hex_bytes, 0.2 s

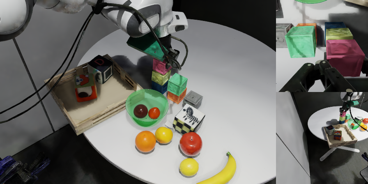R 91 602 721, 13 98 16, -78 0 63, 52. Camera 746, 0 73 69, 100 0 0

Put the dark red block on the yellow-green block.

7FF800806800800800DBA
